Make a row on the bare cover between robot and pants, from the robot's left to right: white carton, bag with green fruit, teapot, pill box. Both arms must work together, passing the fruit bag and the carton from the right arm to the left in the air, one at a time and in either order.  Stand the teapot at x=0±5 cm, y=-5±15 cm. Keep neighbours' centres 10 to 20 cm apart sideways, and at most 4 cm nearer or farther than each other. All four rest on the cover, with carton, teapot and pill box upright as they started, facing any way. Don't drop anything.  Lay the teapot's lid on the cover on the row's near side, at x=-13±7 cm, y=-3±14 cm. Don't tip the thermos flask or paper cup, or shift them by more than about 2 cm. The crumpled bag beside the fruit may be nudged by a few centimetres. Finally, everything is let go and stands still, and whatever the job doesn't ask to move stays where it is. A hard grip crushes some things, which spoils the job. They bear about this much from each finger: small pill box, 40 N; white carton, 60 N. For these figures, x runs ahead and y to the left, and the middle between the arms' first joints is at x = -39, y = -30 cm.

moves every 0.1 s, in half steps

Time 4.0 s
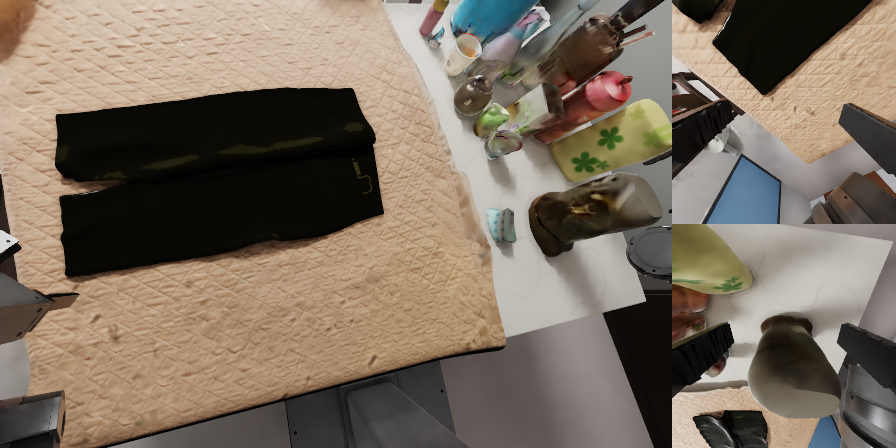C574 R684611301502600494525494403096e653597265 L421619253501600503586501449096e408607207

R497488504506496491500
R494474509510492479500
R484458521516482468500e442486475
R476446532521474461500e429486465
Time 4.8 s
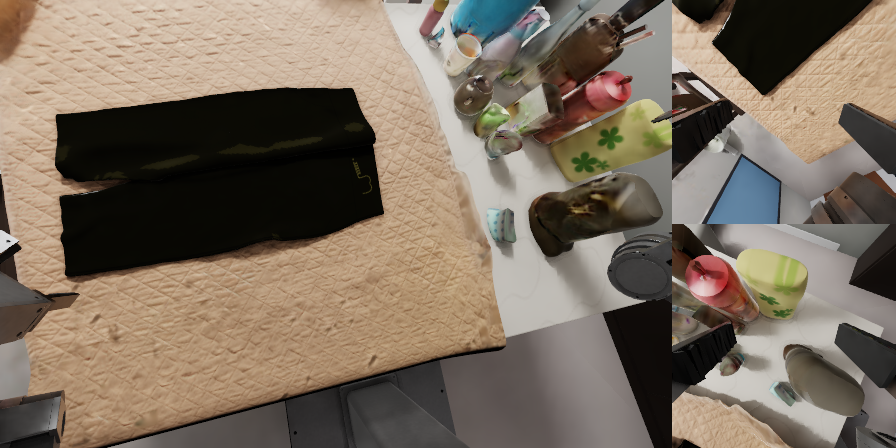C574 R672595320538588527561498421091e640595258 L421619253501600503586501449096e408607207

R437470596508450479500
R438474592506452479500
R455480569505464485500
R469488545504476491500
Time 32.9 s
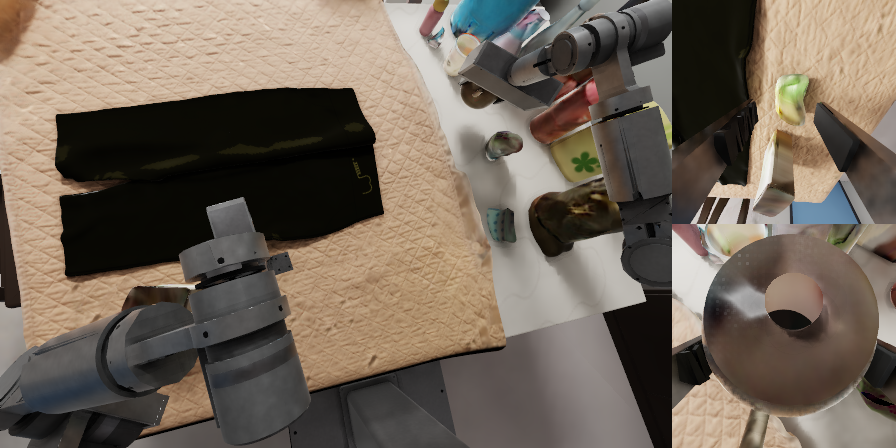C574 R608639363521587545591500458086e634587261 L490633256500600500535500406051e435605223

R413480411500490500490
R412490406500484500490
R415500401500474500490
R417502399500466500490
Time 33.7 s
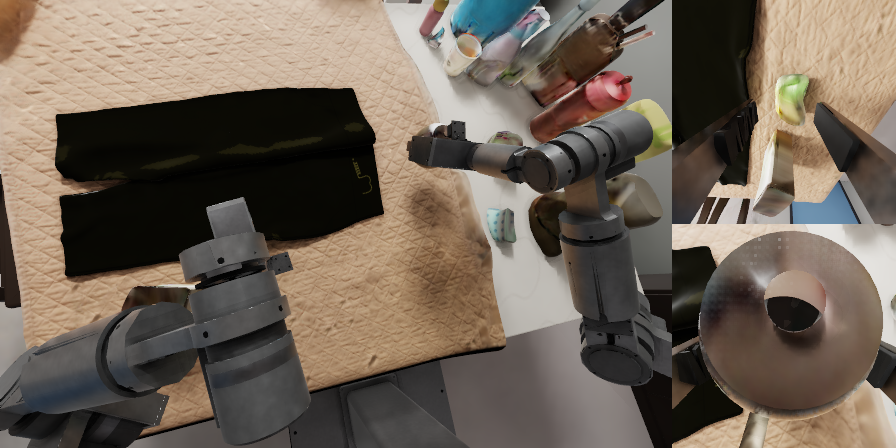C574 R573638321498586550600500503086e624600227 L490633256500600500535500406051e435605223

R422510396498458500490e520536459
R427510401500458498490
R423508398500458500490
R422508396500458500490e512520470
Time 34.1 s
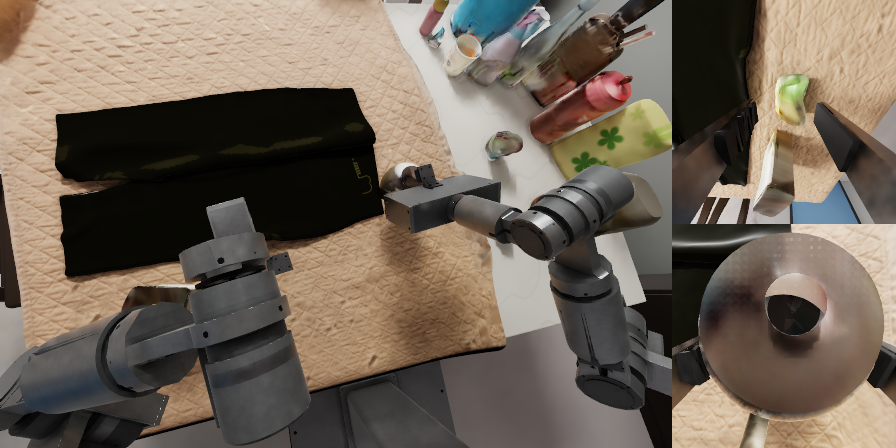C574 R556640299483587547594500534086e626605217 L490633256500600500535500406051e435605223

R421508398500458500490e515518483
R424510403500458498490
R423508398500458500490
R424508396500458500490e502506488
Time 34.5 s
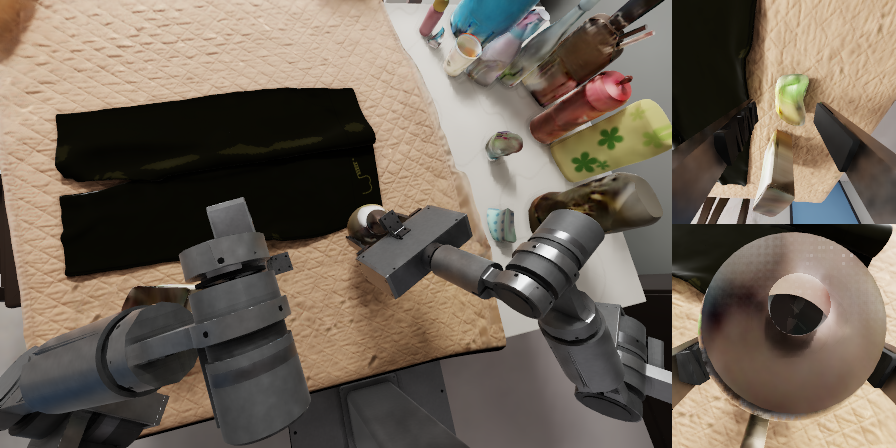C574 R539642277469587539578500562086e627607212 L490633256500600500535500406051e435605223

R424522403500464500490e502504500
R425534413502470500490
R440546438500484500490
R458554462e495496507
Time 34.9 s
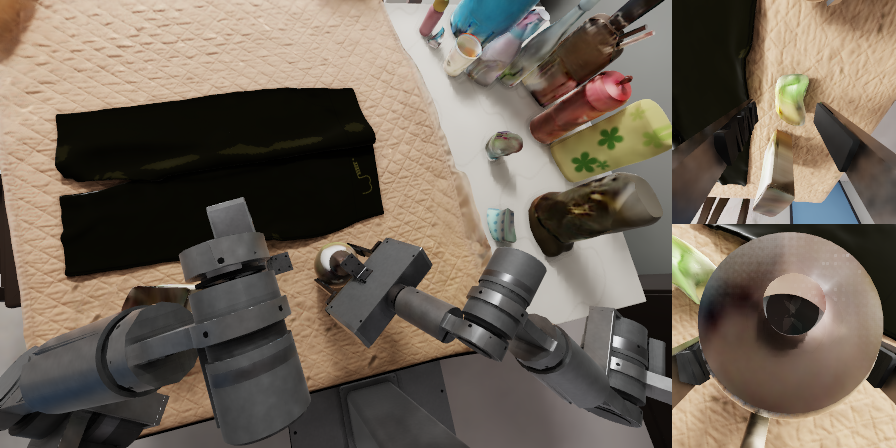C574 R524650261462587533567501574086e626607211 L490633256500600500535500406051e435605223

R479542482e502502521
R494528497
R500514500
R500504500
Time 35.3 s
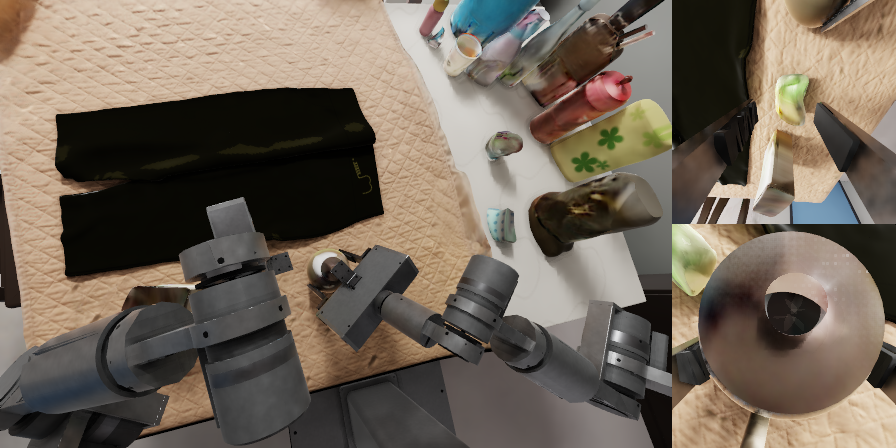C574 R523655260463587533567500575086e627607213 L490633256500600500535500406051e435605223

hold
hold
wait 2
R500500500500498500514
R502500500500498500511
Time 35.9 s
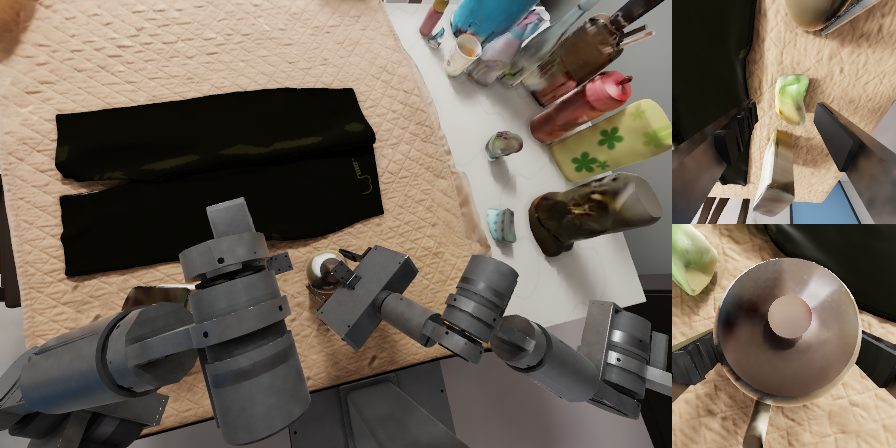C574 R523655260462587533566500575094e627608213 L490633256500600500535500406051e435605223

R502500500500500500504
Re505502525
R510476490e509506526
R523450486 Le513508494
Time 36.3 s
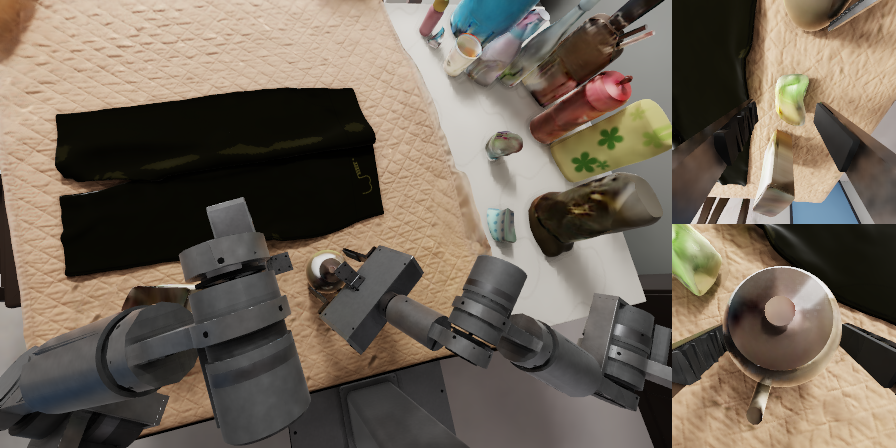C574 R524651259463587533567500575096e628608216 L490633256500600500535500406051e436605223

R531430473 Le514510492
R539420466500502500500
R555440486495524505500e515512505
R570464505490544510500e525520507
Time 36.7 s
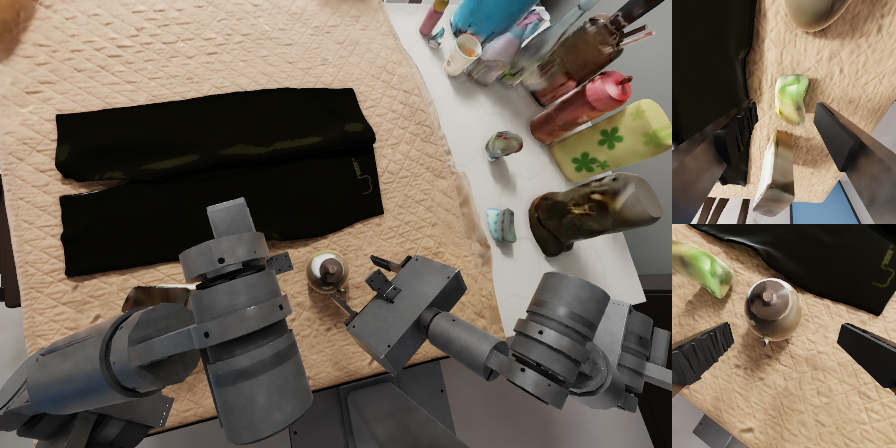C574 R535637256465587536576504565096e630610214 L490633256501600500535500406051e437606222

R576486518490550510500
R577498522488554510500
R577500522488556512500
R575498522488556512500e522516500 Le513508494
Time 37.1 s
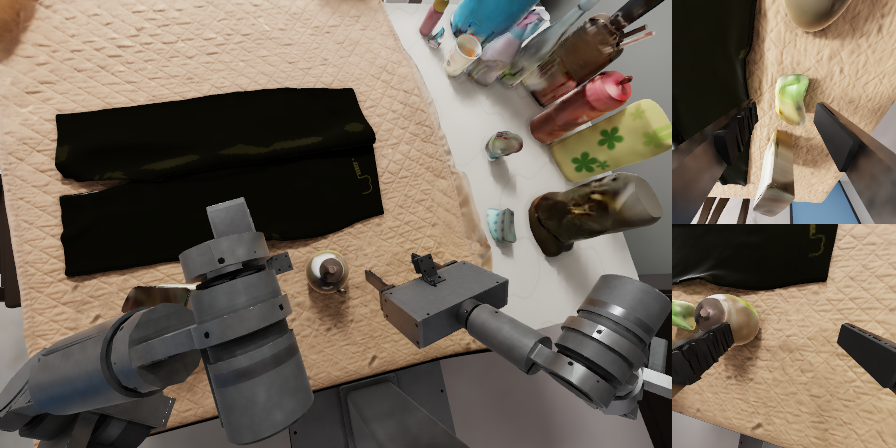C574 R552636261474587541595515527096e635614210 L490633256500600500535500406051e437606222

R577500522488556510500e521514508 Le516510493
R576498526490556510500
R575498524488556512500
R575498524488556512500
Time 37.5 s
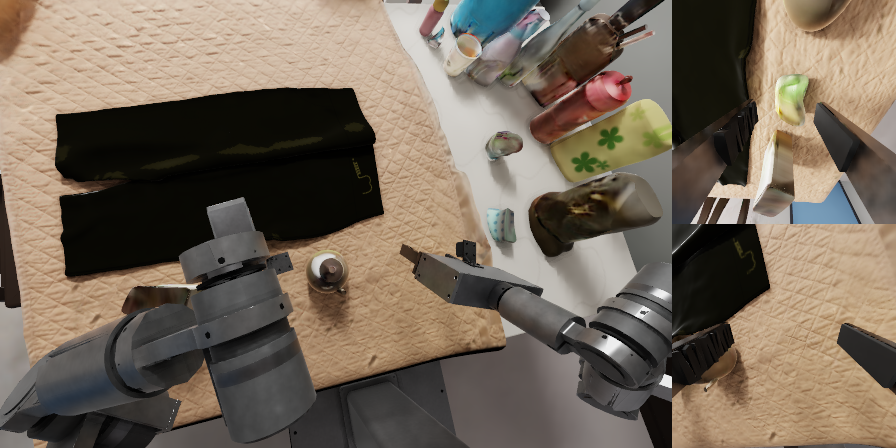C574 R570635268486589542596523482096e638616209 L490633256501600500535500406051e438607221

R575498524488556512500e516508513
R573498524488556512500e516508521
R574496528490556512500
R573496526490554512500
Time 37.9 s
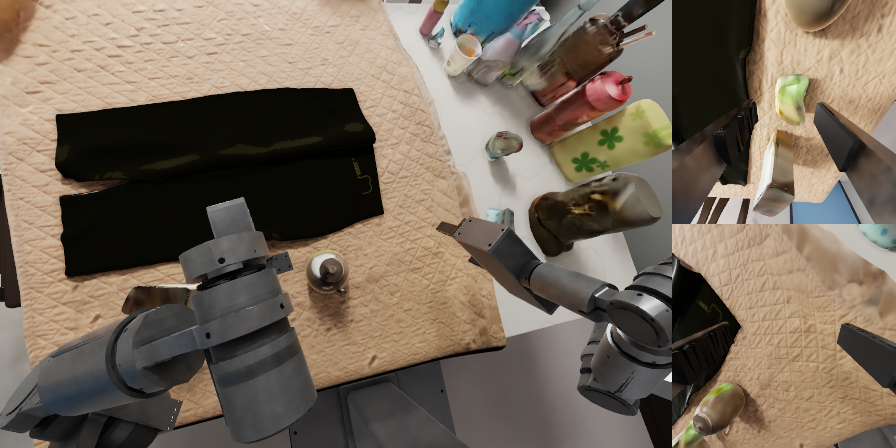C574 R587635274496592538576527441096e640617211 L490633256500600500535500406051e439607221

R573496524490556512500 Le513508494
R573494524490556512500 Le513508494
R573496526488556512500e514502535 L526500501
R572496528488556512500e516504544 L550496505
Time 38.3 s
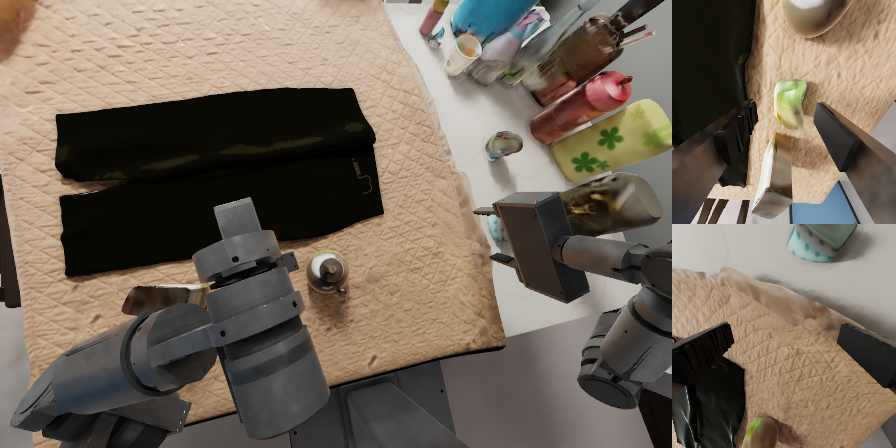C574 R604635279503596529541525412096e641617214 L494633256500600500535500406051e444607221

R586502532488554512500 L584492507
R594512532486554512500 L610490510
R598532528485542505500 L608496510
R601548525483528503500 L596500510
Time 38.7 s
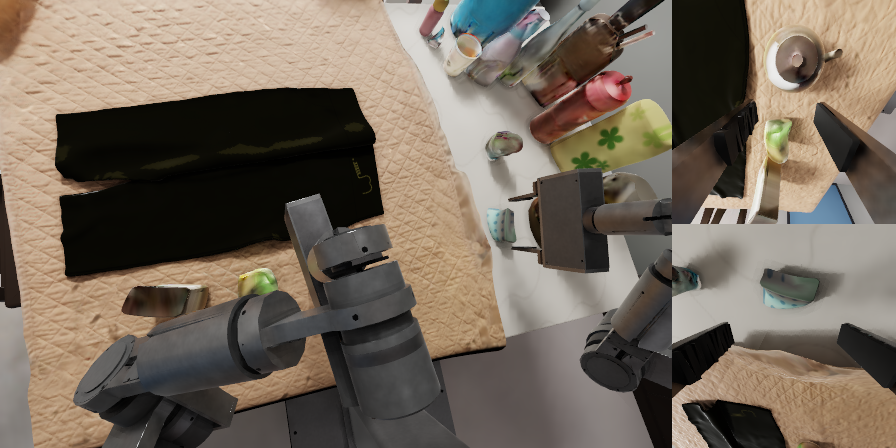C574 R625640286506599516506515401096e646618220 L515632258501600500535499406051e459603225

R576544516488512500500 L572504509
R549534511492502499500 L551506507
R519516506 L524504502
L506500501
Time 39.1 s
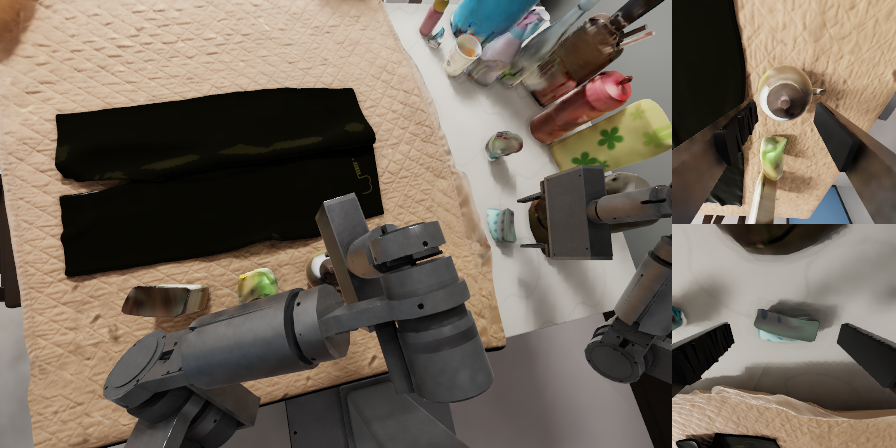C574 R635647287508599510502510401096e651621222 L524633259501600500535500406051e466601227

R494496501
R494496501
R496498499
hold
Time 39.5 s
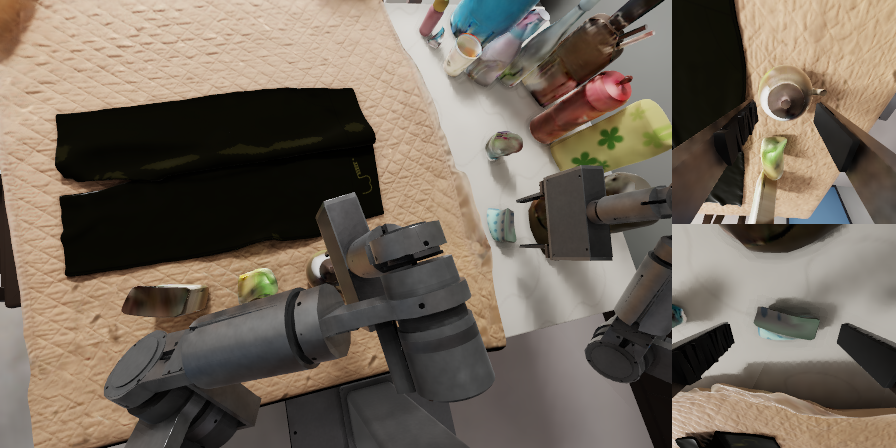C574 R634646287507599510503510401096e652621222 L524633259501600500535500406051e466601227

hold
hold
hold
R495510503494508499500 L498510500500500500495
R491520506490516500500 L496520499500500500495
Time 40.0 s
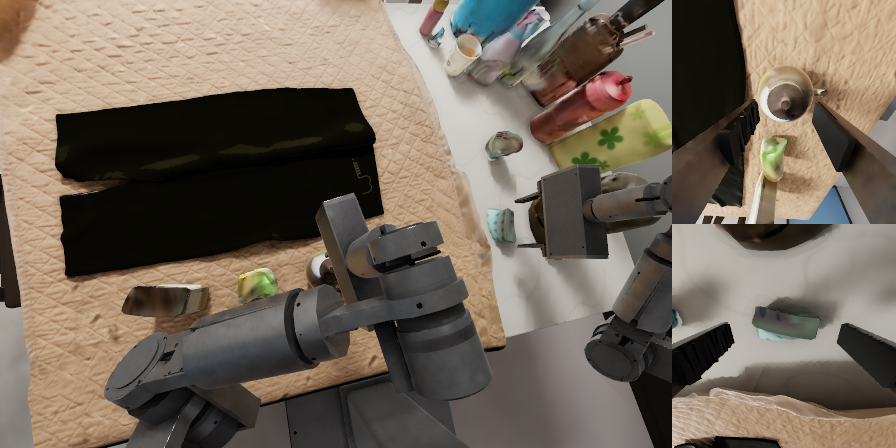C574 R634648288508599507499507400096e651620223 L524634259501600500535500406047e466602226

R488528510488520500500 L494522497500500502492
R490536510486520499500 L496520497500500502492
R495540505492510499500 L498516500500500500492
R500540500 L500512500500500500492
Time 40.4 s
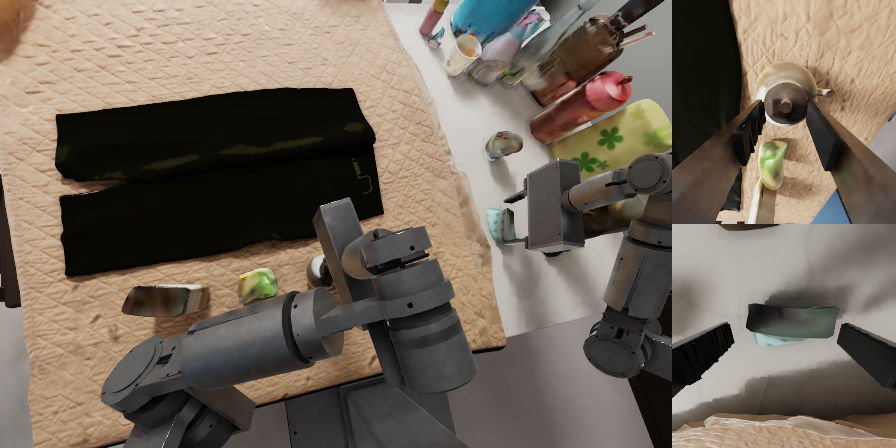C574 R632656290509600500488501401096e648618224 L523638259500600500535500406035e464603225

R503536496 L500510500500500500492
R505532497 L500510500500500500492
R502520498498502500495 L498506500500500500492
R500506498498502500495 L498502500500500500492
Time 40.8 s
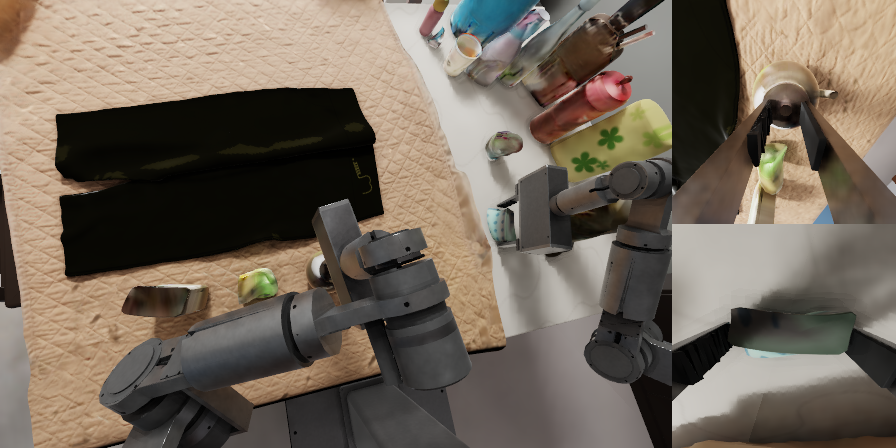C574 R633661289509600499488500401093e649620222 L523640259500600500535500406023e464604224

R500500500500500500492 L500500500500500500492
R500500500500500500492 L500500500500500500492
R500502500500500502492 L500502500500500500492
R500502500500500502492 L500502500500500500493
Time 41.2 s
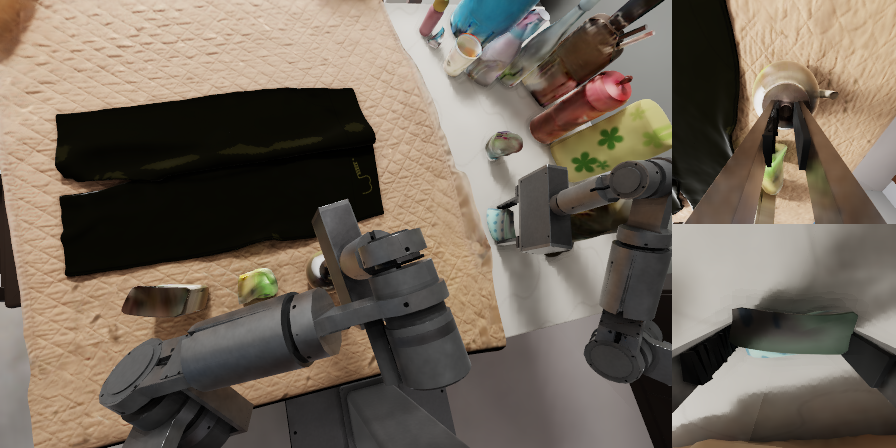C574 R632661289508600499488500401082e649620222 L523640259500600500535500406012e464604224

R502500500500500500492 L500500500500500500494
R500500500500500500492 L500500500500500500495
R500500500500500500495 L500500500500500500495
R500500500500500500495 L500500500500500500495
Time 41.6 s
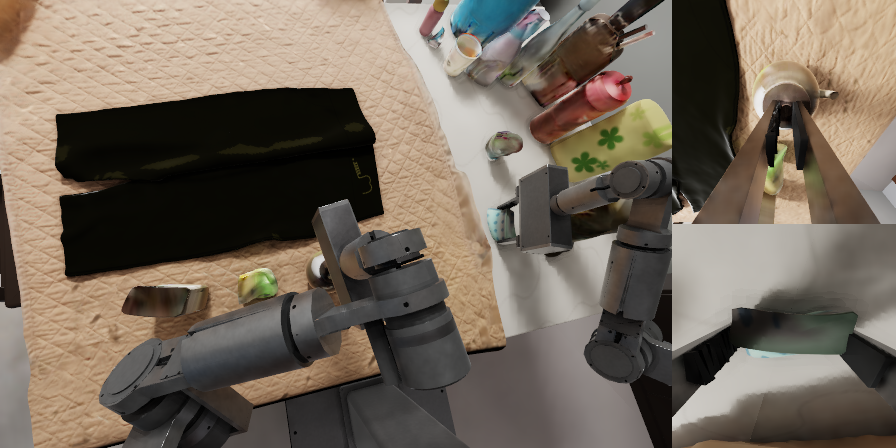C574 R633661289509600499487500401080e649619222 L523640259500600500535500406011e464604224

R500472500504500501506 L500488500500500500506
R500444500508500501500 L500474500
R488416500514500503500 L501468496
R476398498516500503500 L500468490
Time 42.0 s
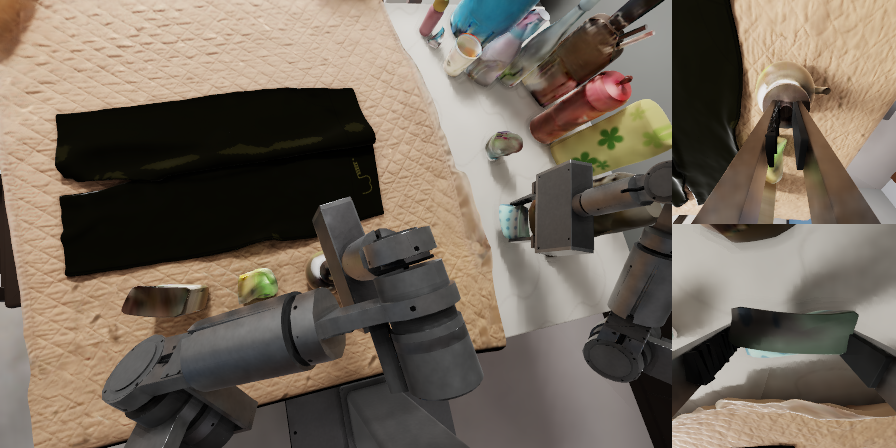C574 R631647288508600505487506401081e646618222 L523635258500600500535500406011e465603225

R428428481510498502500 L494480468
R386464469 L489494449
R371484460502496500500 L486502430
R370492458500492500500 L483504417
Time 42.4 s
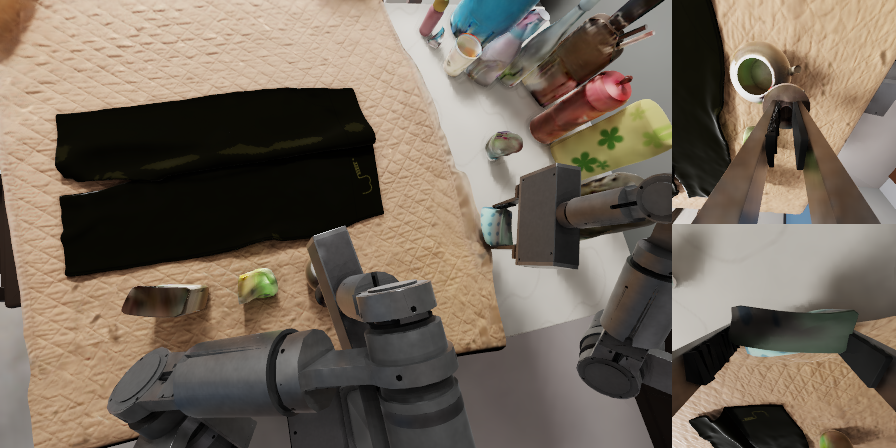C574 R608640282507599509490510401081e635611219 L520633246500600500535500406011e465608220

R370500458496480499500 L483514416
R370504458496468499500e461470501 L483524417
R373512458494456497500e471474515 L488552443
R381520462493446495500 L493576470
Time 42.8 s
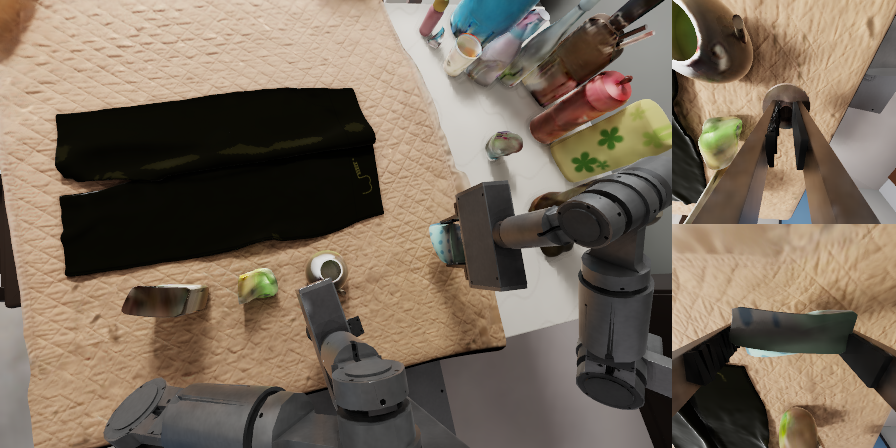C574 R581643273507600507517505402080e626605218 L517641232501600500535500406011e461616209

R385528462491444494500 L494576487
R389534463491444494500 L495568495e479522461
R419550477496466497500e483476525 L496550497e490518468
R447564488500488500500e498492524 L499534496
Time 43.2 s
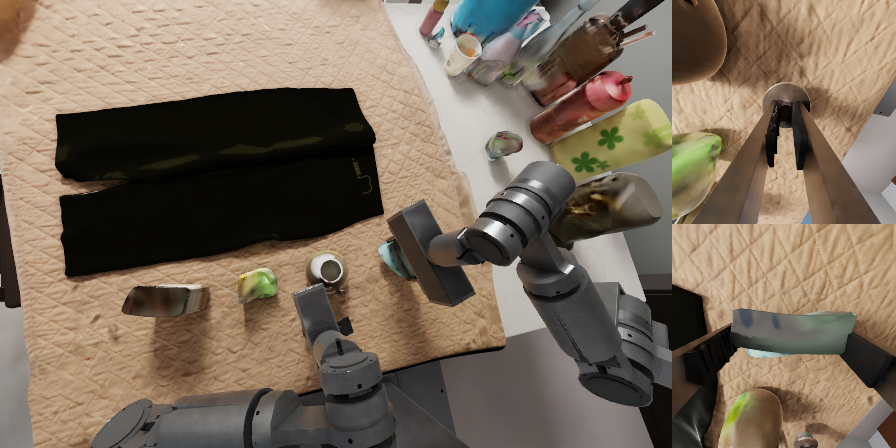C574 R560652266507600504547500412080e620598222 L517654231500600500535500406011e456620202

R478552498 L500524500
R494532499 L500520500
R498516500 L498510498
R500504498e504502509
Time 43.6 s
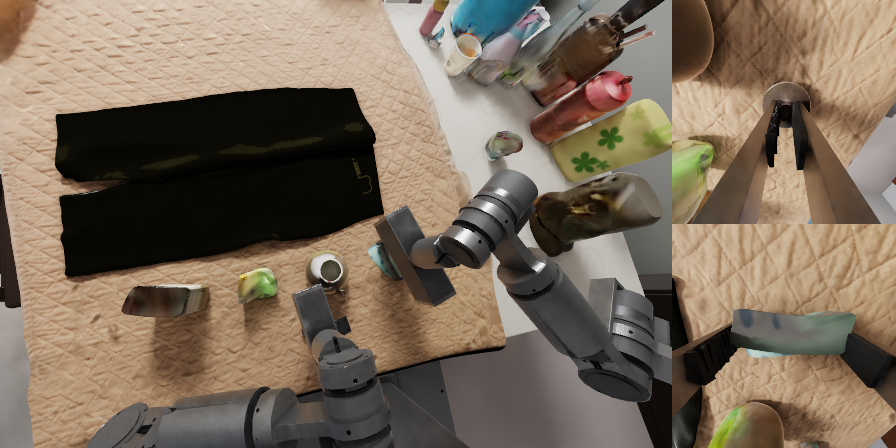C574 R558658266508600504548500412080e620598223 L517657231500600500535500406011e454620201

Re504502511
hold
hold
hold
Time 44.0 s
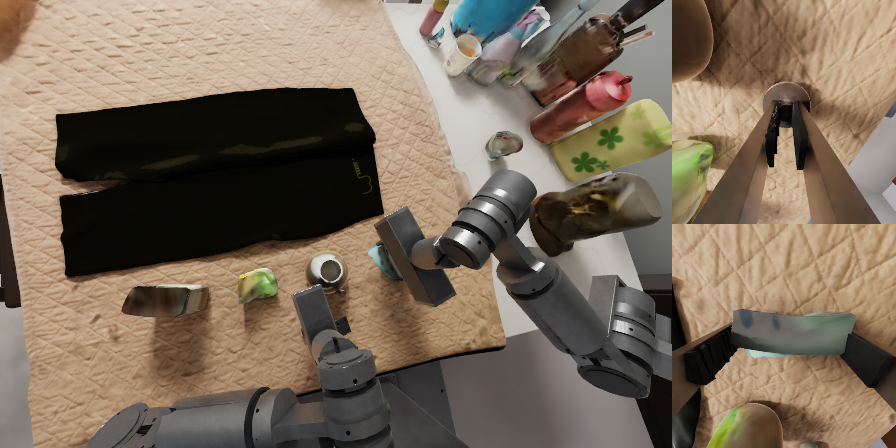C574 R559658266508600505548500412080e621599224 L517657231500600500535500406011e454620201

hold
hold
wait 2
R500500500500502500516 L500500500500500500525
R500498500500502500516 L500498500500500500525
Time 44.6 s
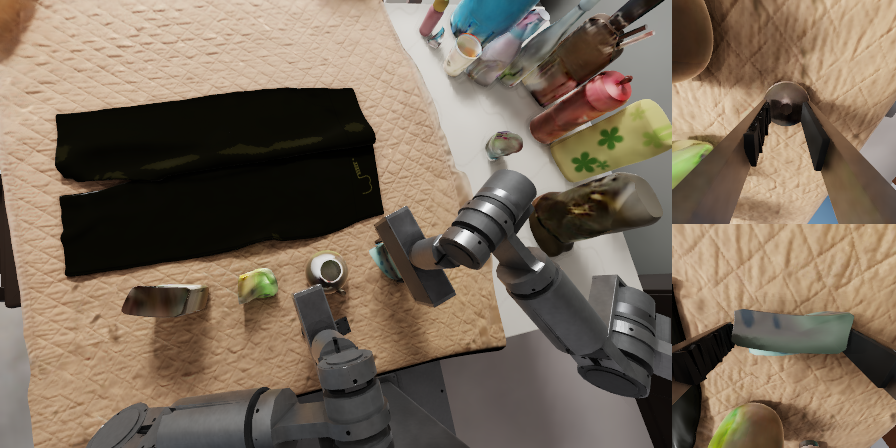C574 R558658266508600504547500412093e621599224 L517657231500600500535500406031e454620201

R500498500500500500506 L500498500500500500507
Re509504520
R498480500e505498525 L502480502
R499460504 L500462502e526498501
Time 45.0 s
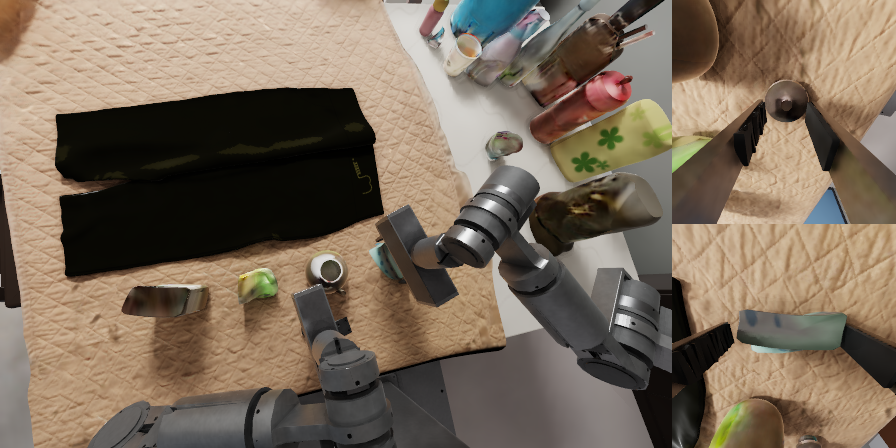C574 R558655266508600504548500412096e622598227 L516654231500600500535500406035e456620202

R502438498 L497442504e535494507
R510422500 L497428506
R524416504 L489418516
R533414508e509494538 L482414521
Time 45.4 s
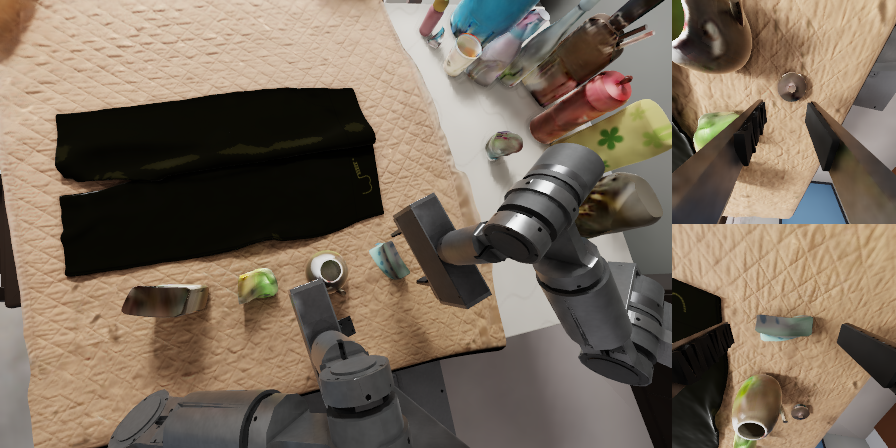C574 R562639266508600504547500412096e621596229 L514638233500600499535500406035e463617206

R527434507e511496541 L485434517
R519456508 L491456515
R510478502 L497480508
R502494498 L500494502
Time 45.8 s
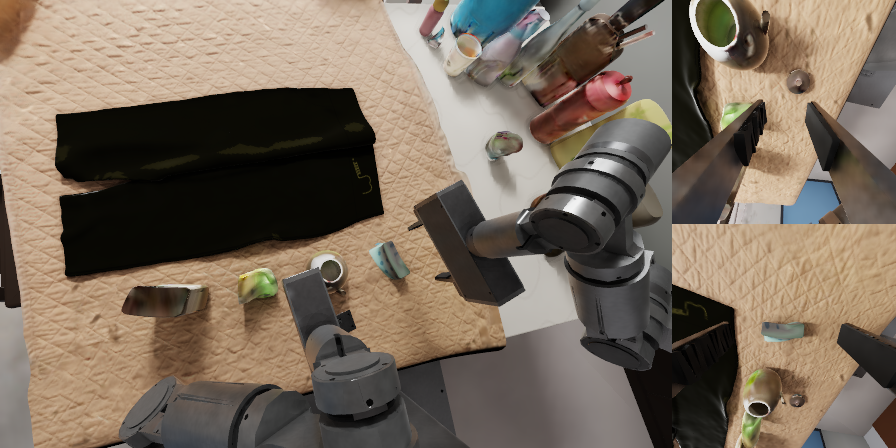C574 R566631268508600505547500412096e622596234 L512631236500600500535500406035e466614211

hold
hold
hold
hold
hold
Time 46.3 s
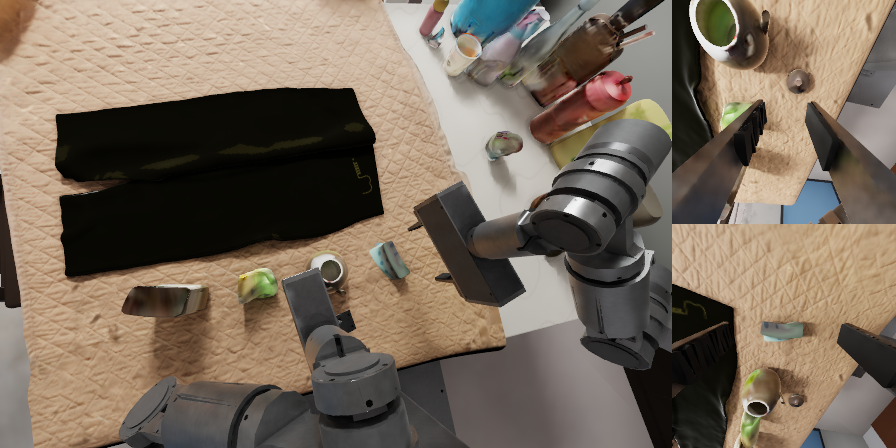C574 R566631267508600504547500412096e622596234 L512631235500600500535500406035e466614211

hold
hold
hold
hold
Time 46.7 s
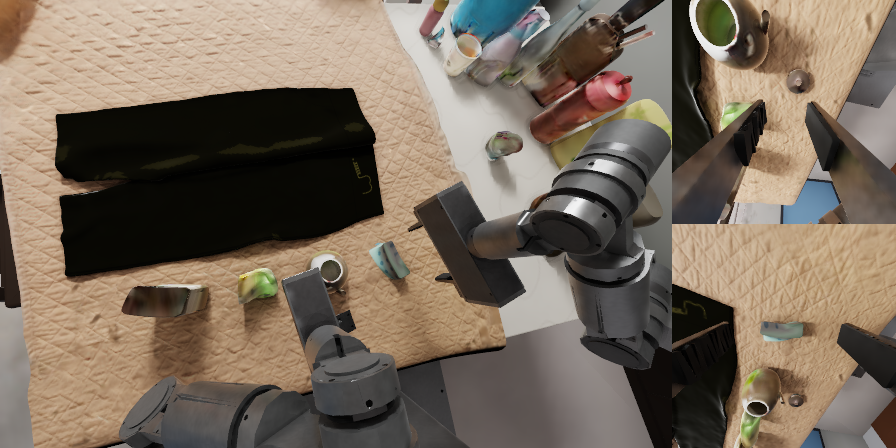C574 R566631267508600504547500412096e622596234 L512631235500600500535500406035e466614211

hold
hold
hold
hold
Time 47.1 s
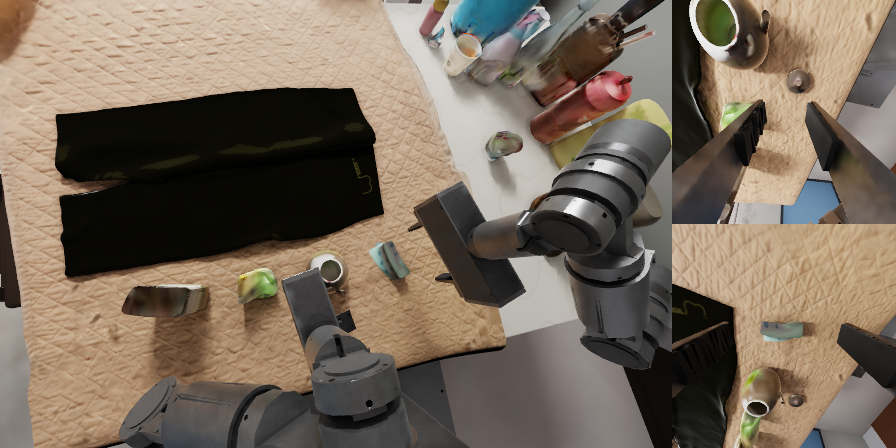C574 R566631267508600504547500412096e622596234 L512631235500600500535500406035e466614211

hold
hold
hold
hold
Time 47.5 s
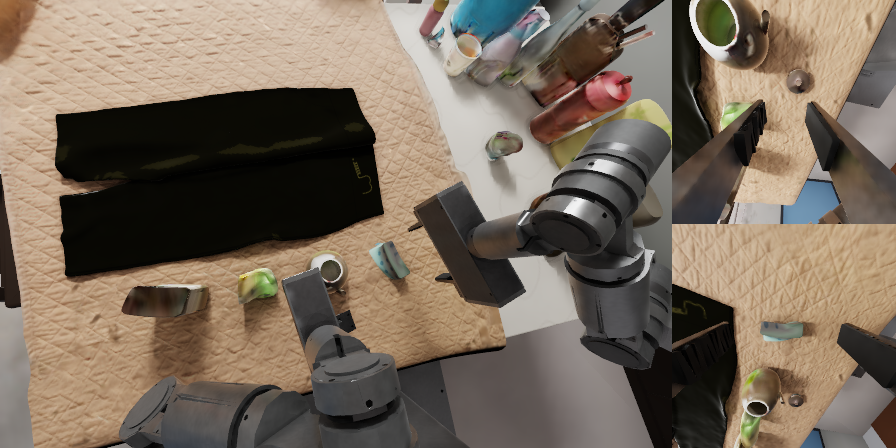C574 R566631267508600504547500412096e622596234 L512631235500600500535500406035e466614211

done
